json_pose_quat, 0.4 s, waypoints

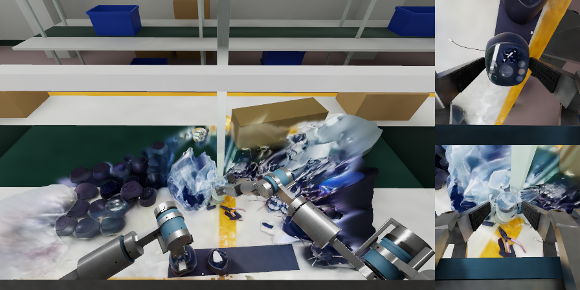R 603 -29 121, 55 32 -77, 51 -86 0, 63. L 314 132 77, 0 0 -100, -95 -32 0, 82. Base. Camera 52 -1 933, 71 0 -70, 0 -100 0
{"right": {"position": [0.603, -0.029, 0.121], "rotation": [0.089, -0.907, -0.248, -0.328], "gripper": 0.063}, "left": {"position": [0.314, 0.132, 0.077], "rotation": [0.000, 0.812, -0.584, 0.000], "gripper": 0.082}, "base": [0.000, 0.000, 0.000]}

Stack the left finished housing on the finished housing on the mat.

{"right": {"position": [0.615, -0.022, 0.104], "rotation": [0.089, -0.907, -0.252, -0.326], "gripper": 0.064}, "left": {"position": [0.313, 0.130, 0.053], "rotation": [0.005, 0.814, -0.581, -0.001], "gripper": 0.068}}
